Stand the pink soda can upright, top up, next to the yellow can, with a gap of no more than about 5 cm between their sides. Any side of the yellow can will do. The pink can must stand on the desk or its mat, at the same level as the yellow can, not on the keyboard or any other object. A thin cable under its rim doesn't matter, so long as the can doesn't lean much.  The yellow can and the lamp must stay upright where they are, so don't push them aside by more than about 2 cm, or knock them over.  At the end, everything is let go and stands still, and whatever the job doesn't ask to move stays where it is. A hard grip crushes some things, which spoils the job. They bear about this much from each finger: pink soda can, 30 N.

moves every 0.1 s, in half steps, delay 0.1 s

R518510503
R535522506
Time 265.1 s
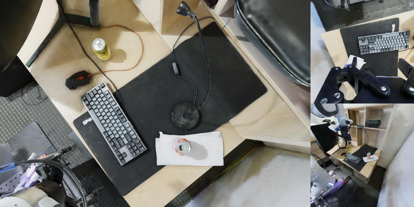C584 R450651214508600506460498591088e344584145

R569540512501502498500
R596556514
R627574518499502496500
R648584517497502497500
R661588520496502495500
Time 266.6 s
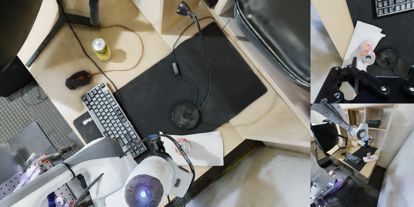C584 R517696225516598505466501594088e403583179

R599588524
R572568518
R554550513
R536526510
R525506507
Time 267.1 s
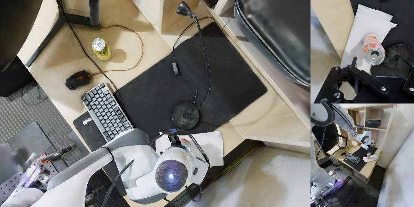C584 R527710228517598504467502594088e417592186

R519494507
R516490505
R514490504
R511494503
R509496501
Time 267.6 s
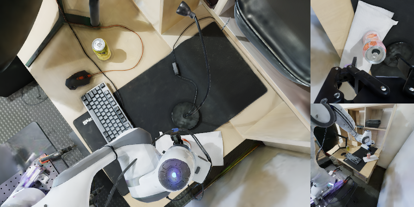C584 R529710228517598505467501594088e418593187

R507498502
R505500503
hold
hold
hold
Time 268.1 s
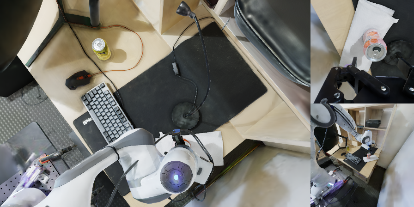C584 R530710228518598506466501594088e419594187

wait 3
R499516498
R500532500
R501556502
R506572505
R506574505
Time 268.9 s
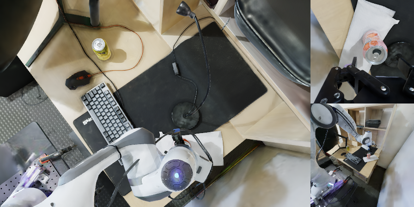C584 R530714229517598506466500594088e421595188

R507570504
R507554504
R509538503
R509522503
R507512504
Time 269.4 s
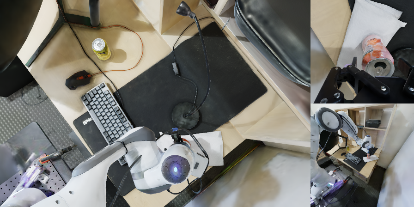C584 R530726229516598505466501594088e425600190

R505506503
R505502503
R503500503501500498477
R503500503501500498477
R502500501501500498480
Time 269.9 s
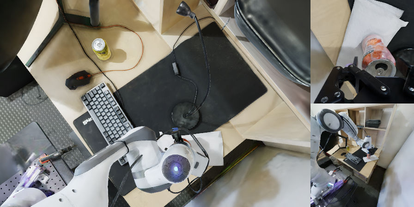C584 R531727229517598505467500594074e426601190

R502500501501500498491
hold
hold
R498492499
R498482499
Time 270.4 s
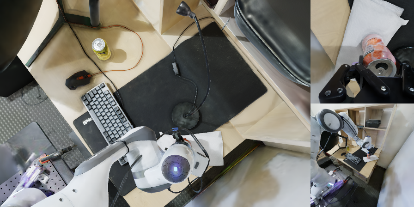C584 R532727229518598506467500594065e426601190

R498454499
R498426499
R495414497
R488410493
R483428491
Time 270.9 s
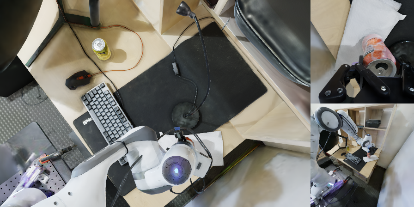C584 R534720231520598507467500594065e425599190

R482446489
R481466487495500506500
R481480487495500506500
R483488486495500506500
R483488486495500506500
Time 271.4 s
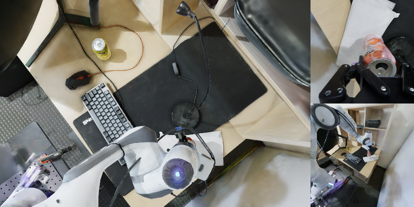C584 R533713231520598508467499594065e422596188

R483488486495500504500
R483488486
R486488488
R490488488
R491492492
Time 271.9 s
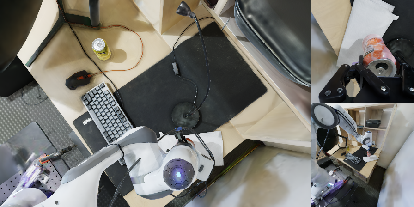C584 R532712230518598507466499594065e421596188

R492498494
R493502498
R496504501
hold
hold
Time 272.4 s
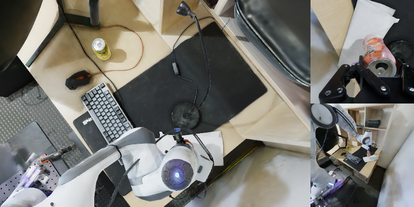C584 R531712229517598506465501594065e420595188

R504500501
R504500501
R504500501
R505500503
R505500503
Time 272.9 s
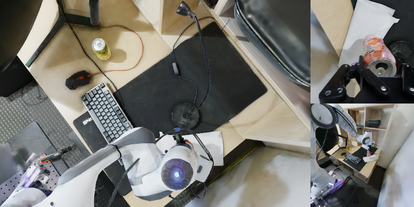C584 R531712229518598506467501594065e420595188

R505500503
R505500503
R505500503
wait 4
R485500513
R468498525
R439496546501498502500
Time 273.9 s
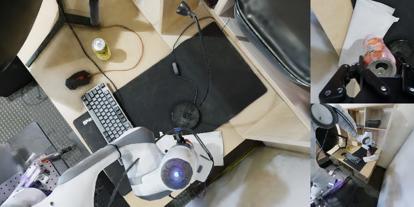C584 R531712230518598506467501594065e419594188

R413492562
R387488583
R371484598502498499500
R368482610
R370484613
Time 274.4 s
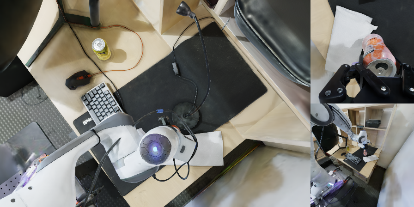C584 R514711248518598506465501594065e413591192

R379486617501498502500
R388488618
R400490623501498502500
R407494625
R417494630
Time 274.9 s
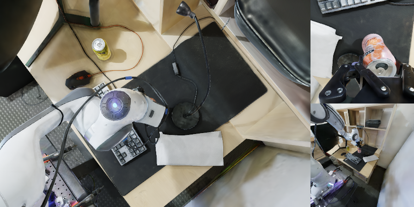C584 R493709273519598508463499593065e405590197

R427496636497500503500
R435502643
R441508650495498504500
R447514654
R448516656
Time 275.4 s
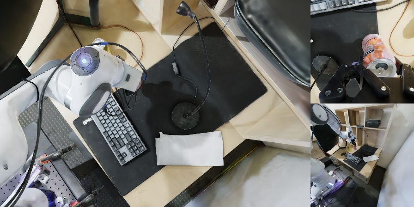C584 R477707299519598509462499592065e402593206

R454530648
R457542641
R468562614
R480578592
R494582561
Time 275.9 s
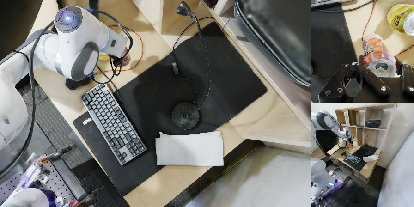C584 R467711322518598509461499592065e402602217

R502580539
R507562523
R509544516
R508524512
R507512510
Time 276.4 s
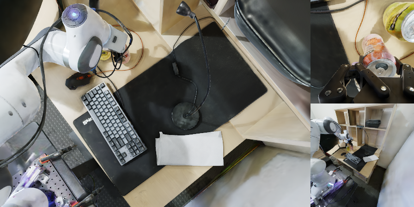C584 R466723327518598507462500592065e404611224

R505508509
R504508507
R504510505
R504510505
R503508503
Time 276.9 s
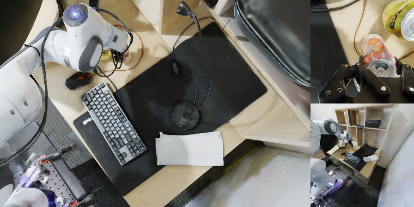C584 R467723328518598507462500592065e405612225

R502504501
hold
hold
R497498497
R495498497
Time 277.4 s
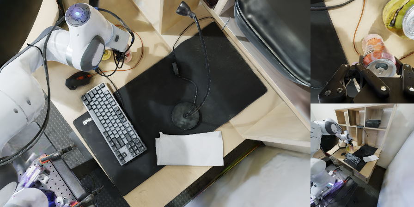C584 R467724328518598507462500593065e405613226

R495498497
R495498497
R497498497
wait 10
R498504499
R498508499
R498516499
R499524498
R499526498
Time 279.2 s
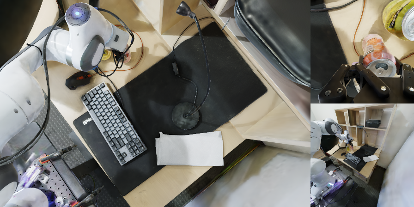C584 R467724328517598506462501593065e405613226

R501528502
R504524505
R505522509
R505520511
R505518511
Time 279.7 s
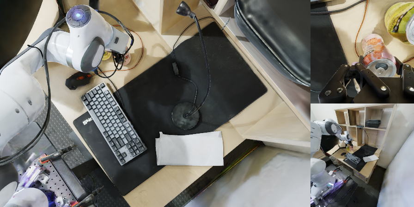C584 R466726326516599505462502593065e405614226

R505516511
R506516513
R506514513
R505512511
R506506506
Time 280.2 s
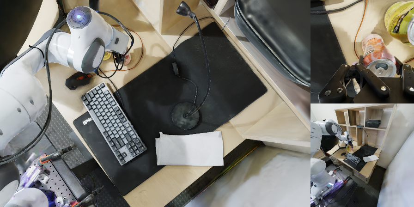C584 R466728327517598506462500592065e406614226

R504504505
R503504503
R503504503
R503504503
R502504501499500498523
R502504501499500498523
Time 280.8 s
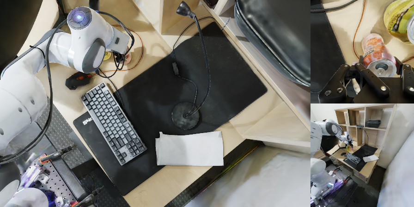C584 R467728328517598507462500592067e406615226

R502502499499500498520
R502496501499500498510
R502488501
R502486499
R499488498
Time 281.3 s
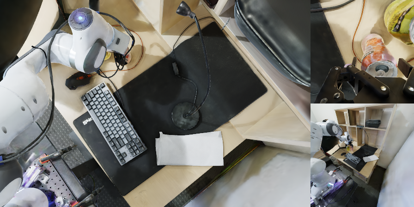C584 R467730328517598507462500592088e406616227

R498492494
R496496493
R496496493
R497496490
R497496490
R497496490
R493484492
R491472490
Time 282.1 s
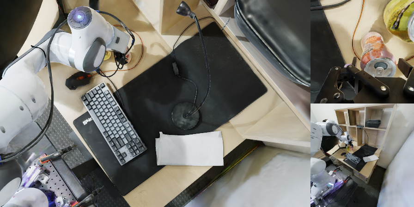C584 R467729329518598507462500592088e405615227

R486446490
R481424487
R474402485
R471388482
R471402482
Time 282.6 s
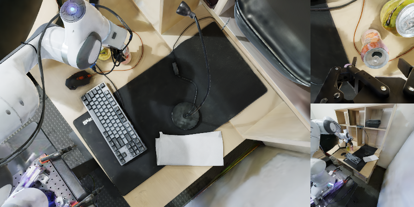C584 R466717329519598507462501593088e404610224

R474422483
R479458486
R484488488
R488506493
R489512497
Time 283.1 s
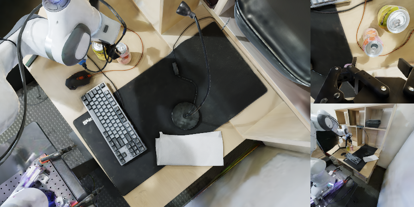C584 R464704327519598506462501593088e400603220

R491510499
R492506500
R492504502
R493502504
R495502506
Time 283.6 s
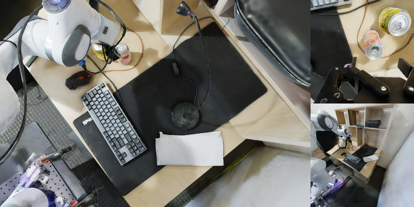C584 R463705326519598506462502592088e400603219

R499500504
hold
hold
hold
hold
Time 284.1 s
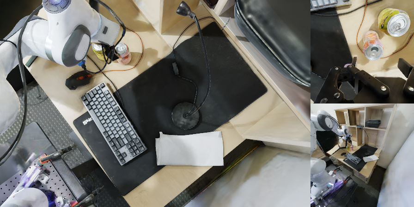C584 R463705326518598506462501593088e401603219

hold
hold
hold
hold
hold
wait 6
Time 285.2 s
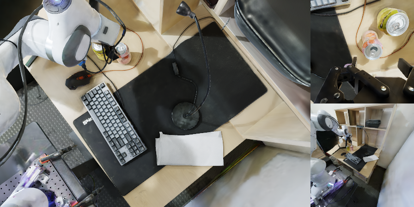C584 R463705326518598507462501593088e401603219

hold
hold
hold
hold
hold
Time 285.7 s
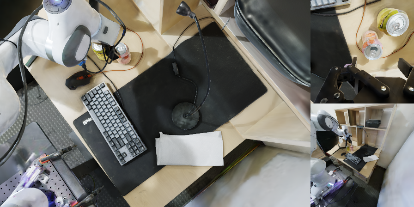C584 R463705326518598507462501592088e401603219

done
